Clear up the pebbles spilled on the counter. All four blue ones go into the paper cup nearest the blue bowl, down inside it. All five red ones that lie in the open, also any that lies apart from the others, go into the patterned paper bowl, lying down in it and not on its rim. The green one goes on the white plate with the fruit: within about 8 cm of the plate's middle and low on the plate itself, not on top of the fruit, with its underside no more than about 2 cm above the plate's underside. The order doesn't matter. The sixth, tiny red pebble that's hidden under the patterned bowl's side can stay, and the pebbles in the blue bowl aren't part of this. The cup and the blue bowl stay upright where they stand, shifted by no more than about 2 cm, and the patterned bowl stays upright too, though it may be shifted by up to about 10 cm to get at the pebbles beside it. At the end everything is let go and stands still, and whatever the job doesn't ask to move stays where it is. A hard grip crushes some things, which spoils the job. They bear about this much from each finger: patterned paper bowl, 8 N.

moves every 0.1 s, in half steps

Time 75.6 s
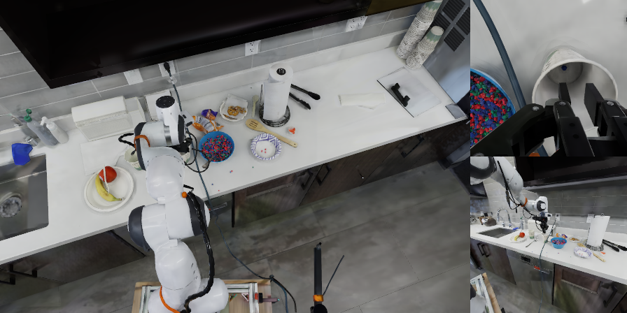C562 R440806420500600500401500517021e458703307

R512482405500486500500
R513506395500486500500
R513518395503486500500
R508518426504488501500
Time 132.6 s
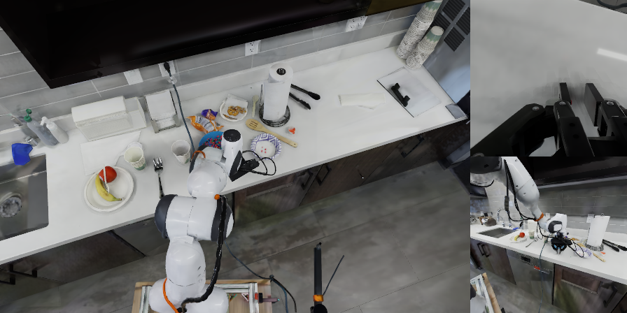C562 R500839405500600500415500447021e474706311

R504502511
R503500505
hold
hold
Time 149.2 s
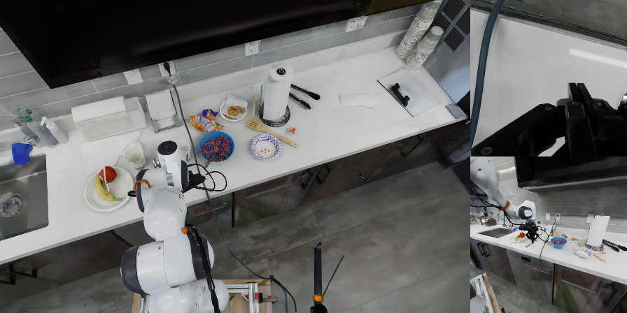C562 R443818377501600497416499446004e462691279

R425486480506486502496
R415486480506484502496
R429486484506488502496
R424484488506486502496
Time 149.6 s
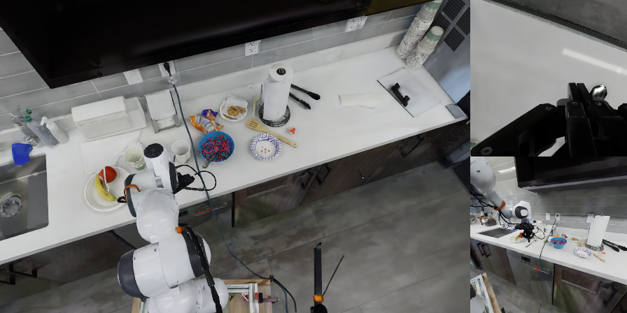C562 R433818375501600498420500440004e461691278

R423484492506486502496
R410484494505484504496
R426486497505486504496
R422490502503486503496
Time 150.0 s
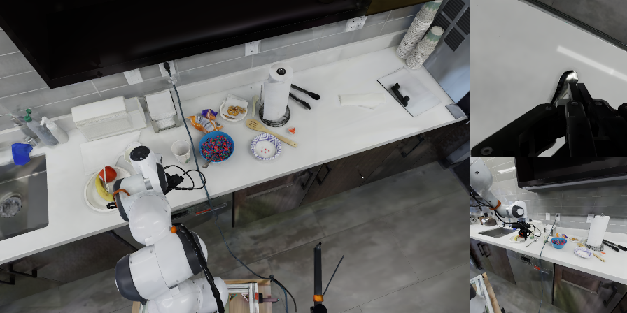C562 R421817373501600499426500433004e459692278

R417494505503486503496
R404496508502484501496
R421498509502488501496
R420500511500486500496
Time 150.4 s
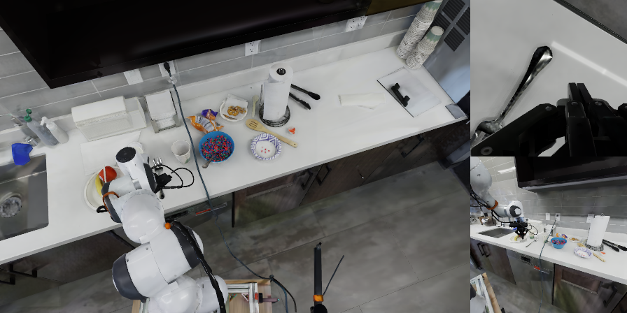C562 R409816372500600500431500428004e456692280

R419502512500484500496
R409502514500482500496
R423500513500486500496
R420502516500486500496
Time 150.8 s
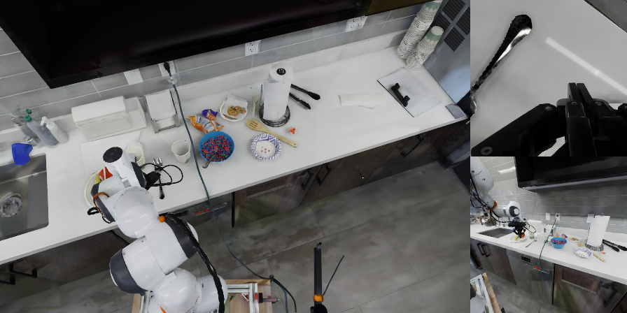C562 R398817372500600500437500423004e454694284

R418504519500484500496
R411506521500484500496
R403512525500482500496
R399516529500482500496
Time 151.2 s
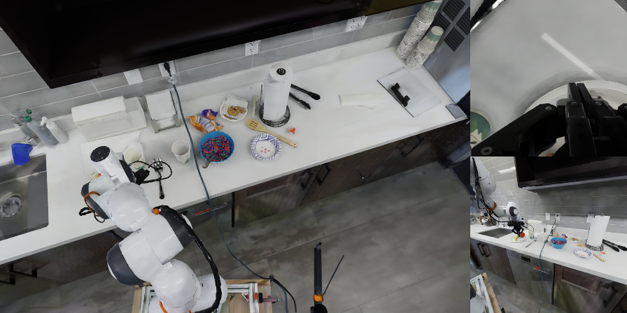C562 R385818374500600500445500417004e450696290

R416516528500484500496
R419522536498484499496
R421526540498484499496
R440520536498488499496
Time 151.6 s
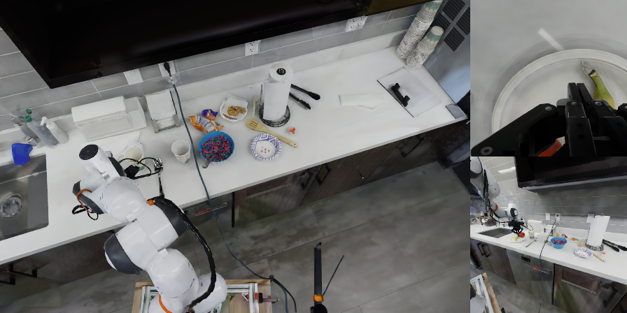C562 R374821378500600500451500413004e445701298

R453534531500488500496
R467542527500490500496
R479534522500492500496
R483536517502492501496
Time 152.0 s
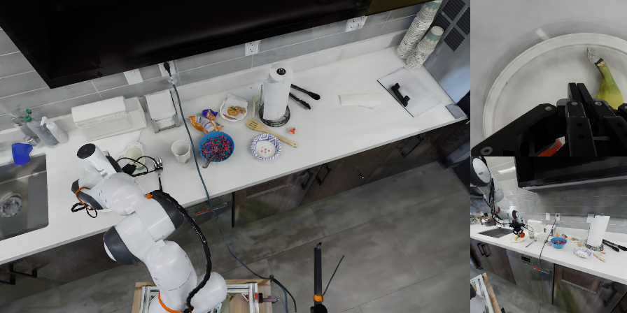C562 R371827380501600498453499412004e442705303

R484534515503494503496
R487528512503494503496
R487526512505494504496
R488524514506494502496
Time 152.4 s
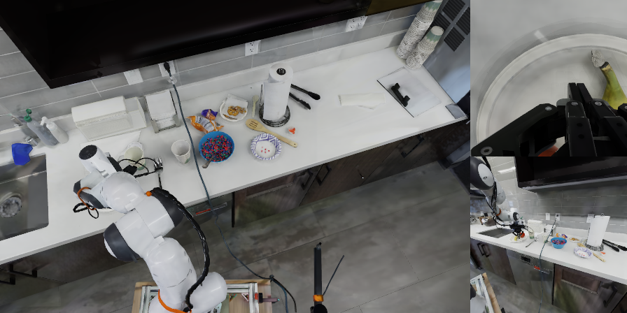C562 R370831380501600497454498411004e441707305

R488518514506496502496
R488516514506496502496
R488516514506496502496
R488514514506496502496
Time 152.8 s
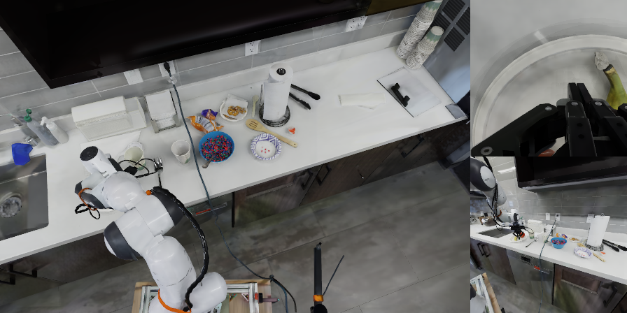C562 R370833380502600497455498411004e440708307

R488514514506496502496
R490514515506498502496
R490514515506498502496
R490510515506498502496
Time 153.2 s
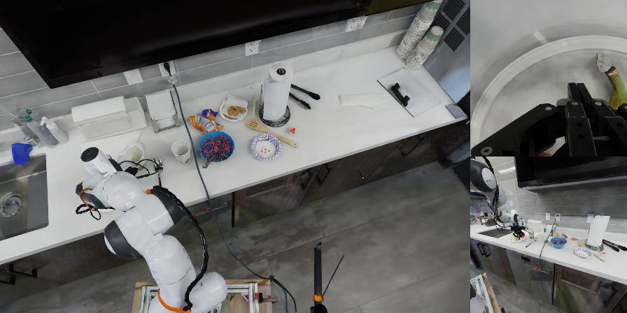C562 R370835380501600497455498411004e440709308

R491508513506498502496
R491504513507498504496
R493502515507498504496
R493500515506498502496
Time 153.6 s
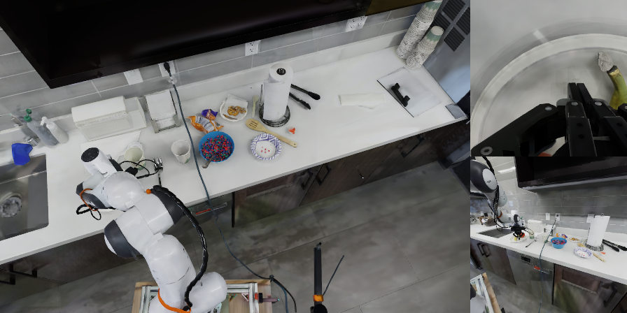C562 R370836380501600497455498411004e440709308

R494500513506498502496
R495502509
R495502506
hold
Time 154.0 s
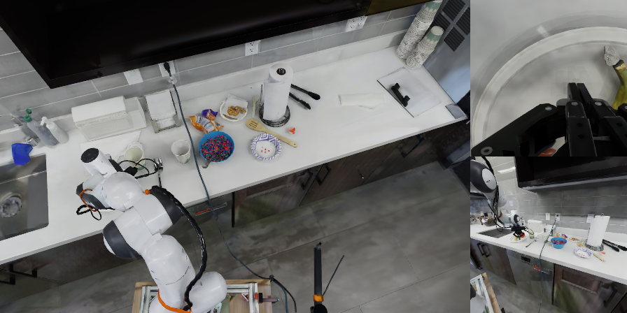C562 R369836382500600500455500411004e439709308

hold
hold
hold
hold
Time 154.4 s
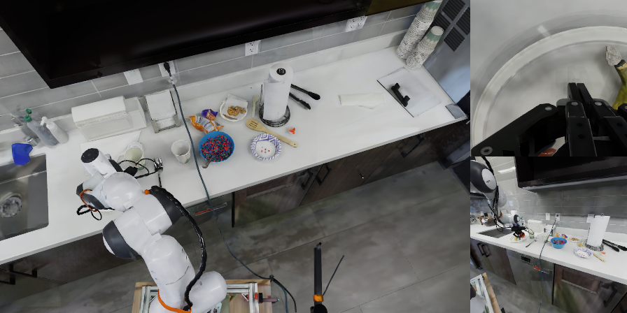C562 R369836382500600500456500410004e439709308

hold
hold
R500498497500500500518
R500498497500500500518
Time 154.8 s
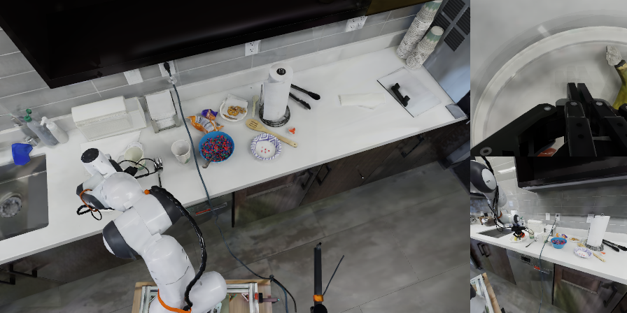C562 R369836382500600500456500410010e439709308

R501484498500500500516
R501470498500500500507
R501440498
R500410497
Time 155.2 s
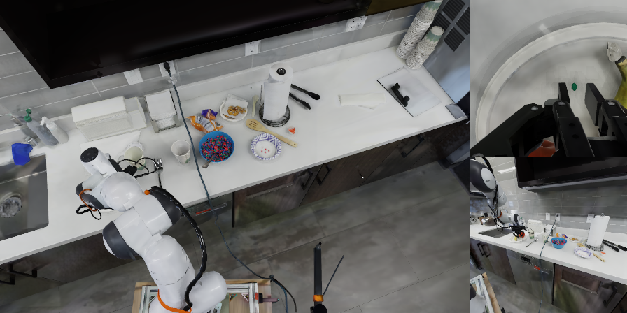C562 R368834383500600501456501410022e439708307

R504386493
R505372485
R506378484
R506392481493500499500
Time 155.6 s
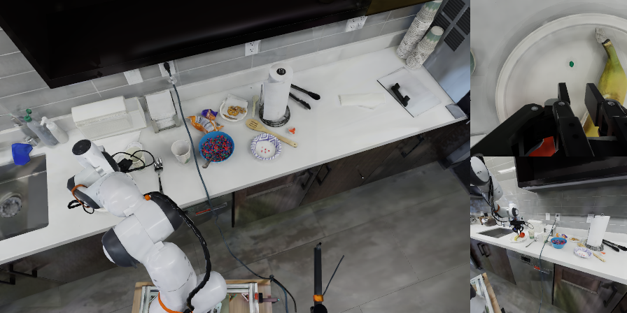C562 R368820384500600503456502410022e441704302

R507418482493500499500
R506440484493502499500
R506464484493502499500
R505478485493502499500
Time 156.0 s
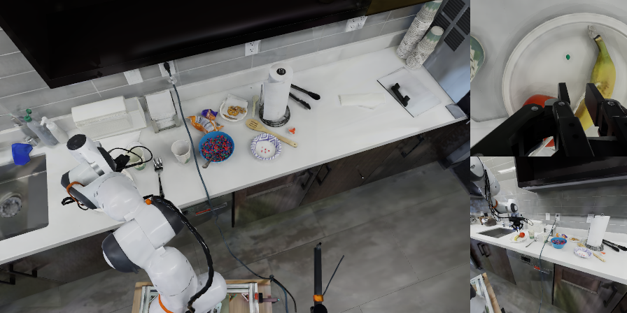C562 R368810384500600503456503410022e443702298

R505486485493500499500
R505488485493500499500
R505488485493500499500
R505488485493502499500
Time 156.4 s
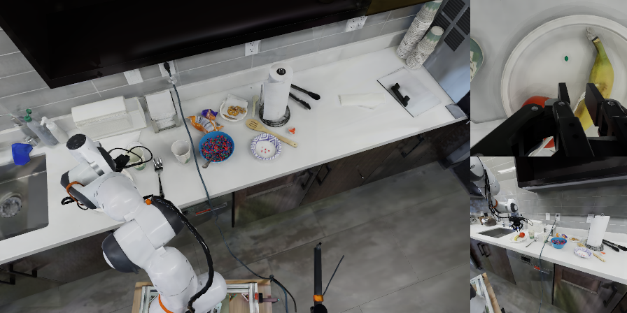C562 R368810383500600502456502410022e443702298

R502488488
R502490494
R503494497
hold
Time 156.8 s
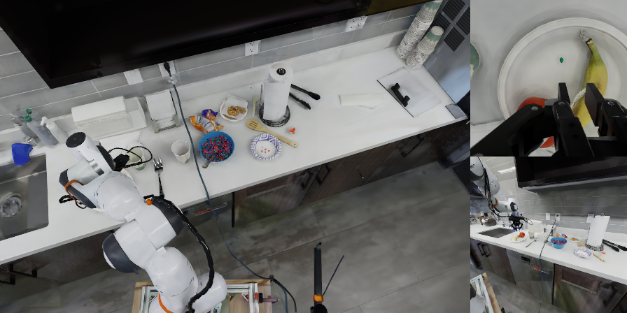C562 R369808382500600500455500410022e444701298

hold
hold
hold
hold
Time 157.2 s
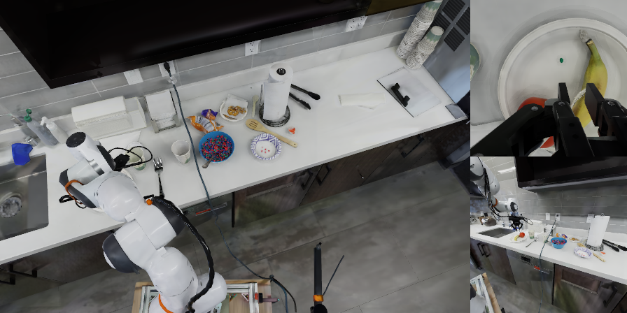C562 R369808382500600500455500410022e444701298

hold
hold
hold
hold
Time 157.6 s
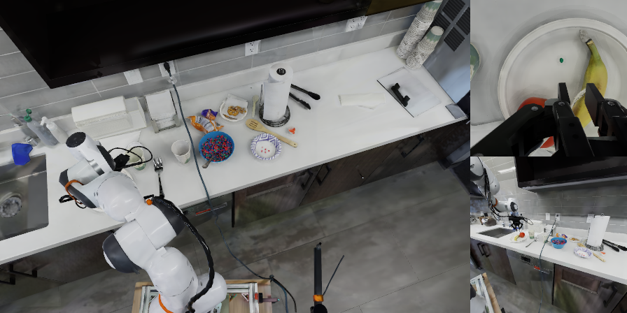C562 R369808382500600500455500410022e444701298

hold
hold
hold
hold
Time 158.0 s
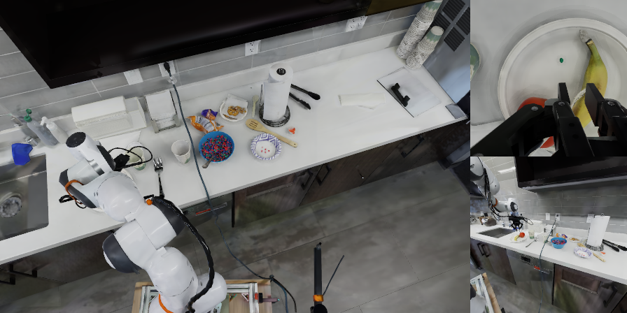C562 R369808382500600500455500410022e444701298

done
